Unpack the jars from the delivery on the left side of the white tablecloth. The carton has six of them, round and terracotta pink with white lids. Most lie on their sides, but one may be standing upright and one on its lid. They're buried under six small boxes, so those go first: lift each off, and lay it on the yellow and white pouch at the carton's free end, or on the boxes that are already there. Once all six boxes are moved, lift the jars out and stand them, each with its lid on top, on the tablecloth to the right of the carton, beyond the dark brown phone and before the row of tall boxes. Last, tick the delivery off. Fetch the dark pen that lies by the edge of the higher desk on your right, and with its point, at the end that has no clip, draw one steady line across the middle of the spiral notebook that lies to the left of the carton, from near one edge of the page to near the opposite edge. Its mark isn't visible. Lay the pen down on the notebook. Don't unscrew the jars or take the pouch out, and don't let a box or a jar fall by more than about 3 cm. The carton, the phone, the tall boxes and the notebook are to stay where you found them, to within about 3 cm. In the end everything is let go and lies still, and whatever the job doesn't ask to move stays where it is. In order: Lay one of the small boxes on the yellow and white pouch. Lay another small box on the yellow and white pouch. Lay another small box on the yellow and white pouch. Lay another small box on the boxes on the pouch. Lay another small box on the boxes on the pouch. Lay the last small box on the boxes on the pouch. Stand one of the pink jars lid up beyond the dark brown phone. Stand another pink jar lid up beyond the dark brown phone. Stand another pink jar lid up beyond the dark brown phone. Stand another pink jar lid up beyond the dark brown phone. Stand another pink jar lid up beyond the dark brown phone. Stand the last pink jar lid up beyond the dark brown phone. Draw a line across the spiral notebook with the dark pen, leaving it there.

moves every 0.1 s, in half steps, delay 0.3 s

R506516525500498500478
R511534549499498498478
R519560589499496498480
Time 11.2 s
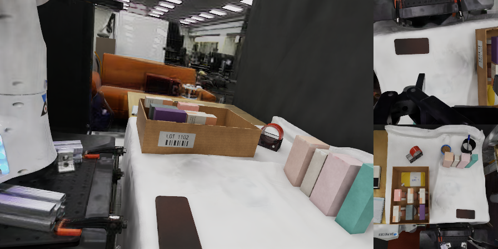C518 R500464378491600504487495599089e392406340

R525578618499496498489
R529590637
R531594643499498498500
R532594642499498498500
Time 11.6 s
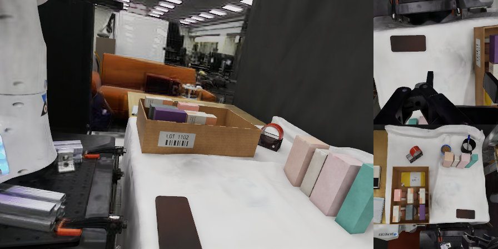C518 R501467382492600503485495599068e393406341

R532594642501498497500
R532592642502498499500
R532590642502498499500
R534588645500498500500
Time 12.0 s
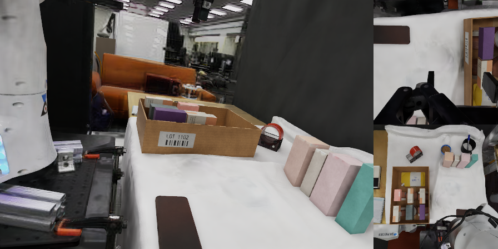C518 R506483405495600502481497598066e405401346

R538586648500498500500
R542586650500498500500
R545588648497496499500
R545590648
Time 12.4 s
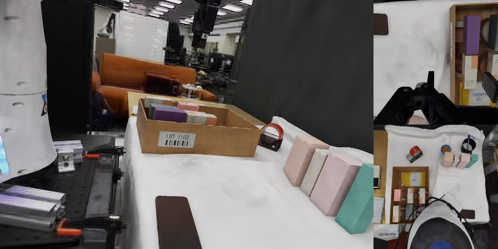C518 R509497425497600502478498598066e419399354

R546592650497496499500
R547594651499496498500
R547594651
R541606634499498498500
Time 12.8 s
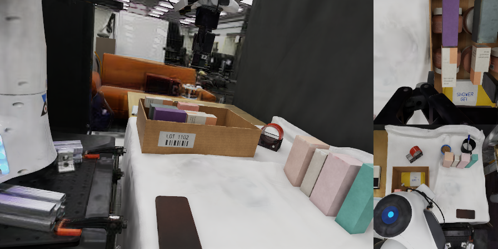C518 R513510445498600501476499597066e437400364

R539616614
R531612577
R527602549
R523564526
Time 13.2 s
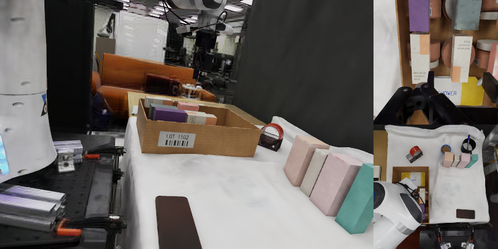C518 R517525465499600500473499596066e455407376

R520530514
R515504510
R514490508
R510490505
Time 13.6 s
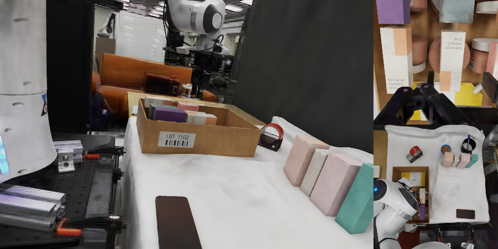C518 R519540472497600500472499596066e466415384

R509492504
R507496500
R503498498
R502500496
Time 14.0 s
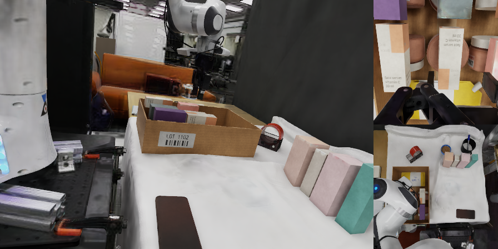C518 R520541473498600501473499596066e467416384

R500500496
hold
hold
hold
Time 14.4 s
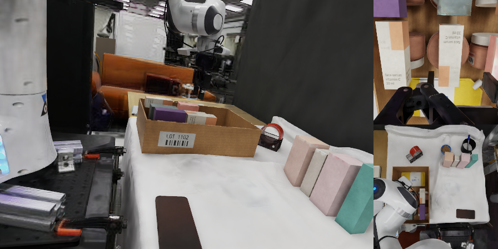C518 R521540473499600500473499596066e466417385

hold
R499520498
R500540500
R501562502
R501578506
R501586509
R501586509
R500582507
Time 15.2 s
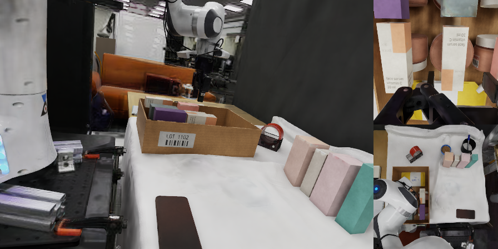C518 R521543472499600499473501596066e467417385

R499576505
R500552507
R500530507
R502512508
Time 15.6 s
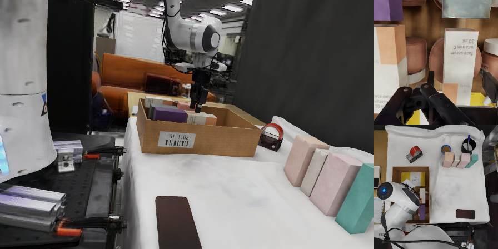C518 R520556471499600498473502596066e471423389

R503504510
R503502510
R503502510
R501504506
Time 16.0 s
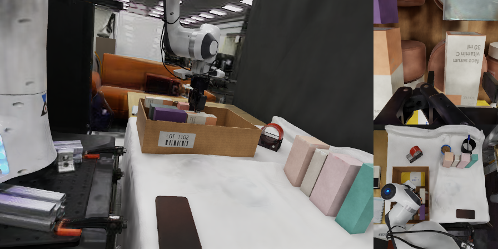C518 R520561471498600498473502596066e473425391

R501504502
R500504500
R499504498
R497504499
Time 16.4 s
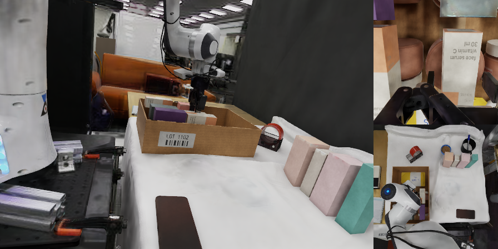C518 R521561472499600500473500596066e473425391

hold
hold
hold
hold
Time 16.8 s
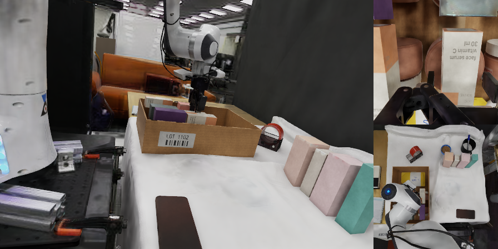C518 R521561472499600500473500596066e473425391

hold
R499498498500500500460
R499498498500500500460
R499498498500500500460
R499498498500500500460
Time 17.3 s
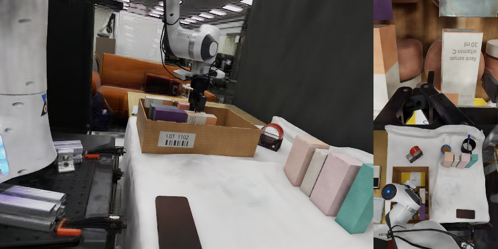C518 R521562472499600500473500596066e473426391

R499498498500500500460
R499498498500500500464
R499498498500500500465
R499498498500500500466
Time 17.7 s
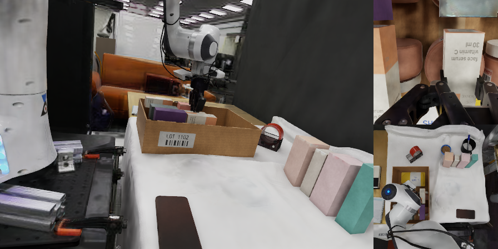C518 R521562472499600500473500596036e473425391

R499498498500500500465
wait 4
R507476496
R512454493
R560454506
R605460516
R646476528
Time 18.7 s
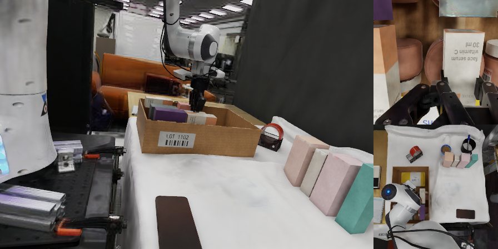C518 R521561473500600500473500596035e473425391

R671496543
R672524552500498507490
R665548559501496509490
R614582553502496511490
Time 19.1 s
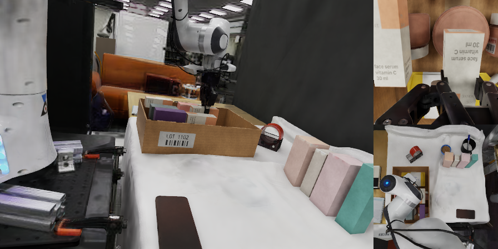C518 R535554473503600500474501597035e475427390

R571608544503496510490
R529606529503498510490
R510592520502498508490
R508554516503496505490
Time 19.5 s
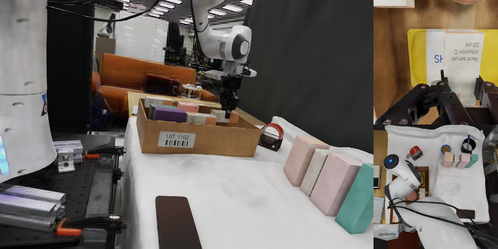C518 R556558477503600499474502597035e484440395

R510526517
R512508516
R511502514
R510504513
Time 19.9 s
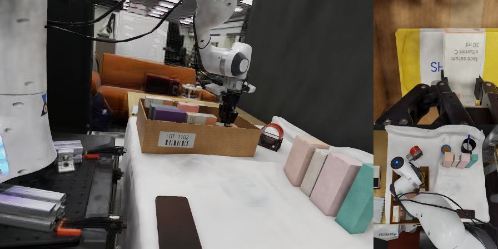C518 R556570478500600499475501597035e487450397

R506506510
R505508509
R503508505
R501506502
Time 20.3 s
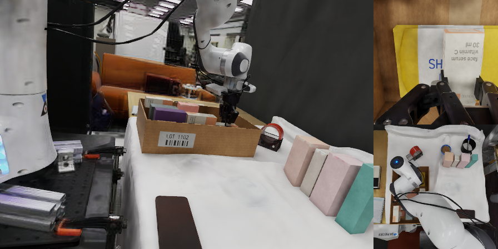C518 R557570479501600500474500596035e488451398

hold
hold
hold
R498498497
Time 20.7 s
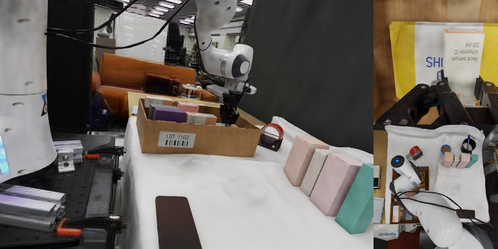C518 R558571480500600501473499596035e488453398

hold
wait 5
R497498499498500501516
R497498499498500501516
R497498499499500498516
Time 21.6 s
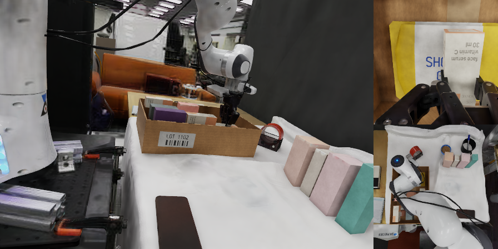C518 R558571480499600500473499596035e488454398

R500498500499500498510
hold
hold
hold
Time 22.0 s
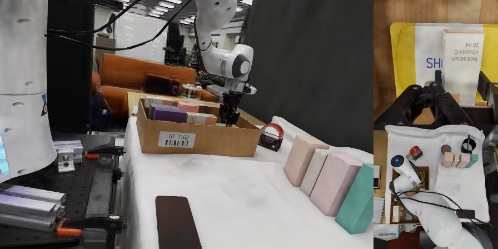C518 R558571480499600500473500596050e488454399

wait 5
R493470497
R490438495
R460404496
R430380493
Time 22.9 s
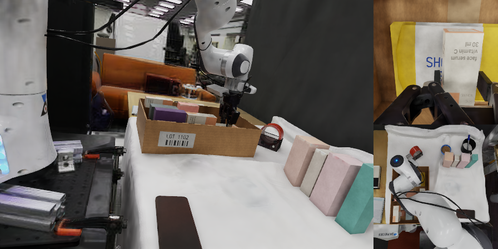C518 R558571480500600500472500596051e487453399

R379390496499502503515
R340408499499502505515
R314436498499502505513
R307454498
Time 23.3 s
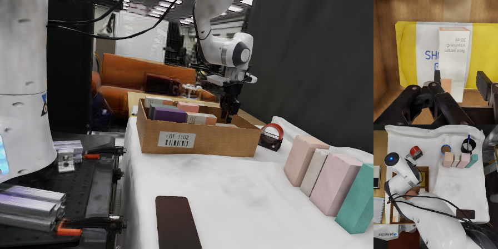C518 R556559481502600500472500596052e484445397

R308462500
R312464499
R316462502
R319460502
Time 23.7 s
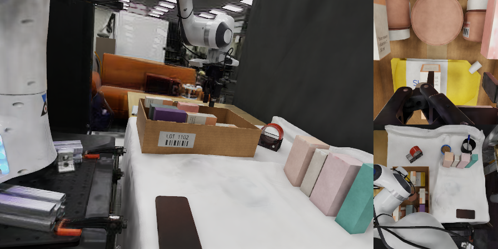C518 R535549484500600499473501596066e475431395

R323458505
R326458507
R367482504
R405506502
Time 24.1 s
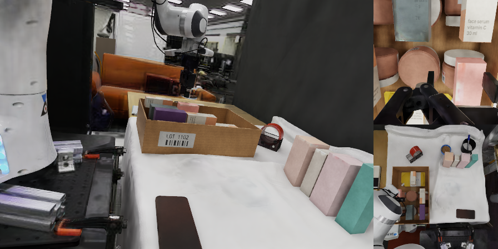C518 R504543486500600498473502596066e462419393

R451514500
R479514501
R493506504
R498500508
